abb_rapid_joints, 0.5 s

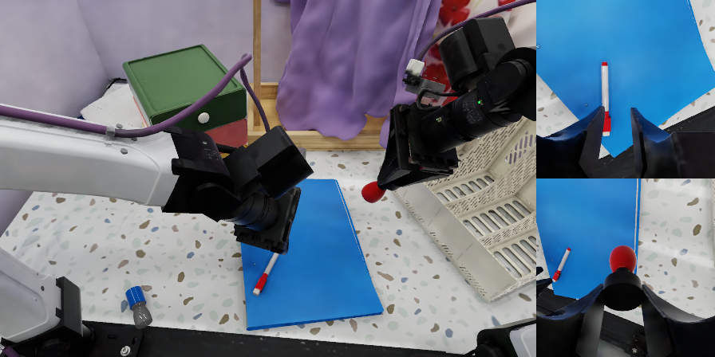R joints 17 75 65 -51 -13 12, 263 -175 174, 37 35 -86, 20 -93 -29, 39. L joints -63 85 54 -28 -13 -42, 170 9 95, 42 -34 -84, -33 -92 21, 29. Camera -111 8 568, 66 4 -75, 8 -100 2
T_ROB_R: MoveAbsJ [16.6,75.3,64.9,-51.1,-13.0,12.1], vmax, fine, tool0;
T_ROB_R: g_MoveTo 39.1;
T_ROB_L: MoveAbsJ [-62.5,84.9,53.9,-28.5,-12.9,-42.4], vmax, fine, tool0;
T_ROB_L: g_MoveTo 29.0;

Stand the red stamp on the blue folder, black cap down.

T_ROB_R: MoveAbsJ [9.4,59.1,41.3,-10.8,-45.9,52.7], vmax, fine, tool0;
T_ROB_R: g_MoveTo 28.0;
T_ROB_L: MoveAbsJ [-39.4,67.9,40.1,0.7,28.8,-59.4], vmax, fine, tool0;
T_ROB_L: g_MoveTo 60.2;
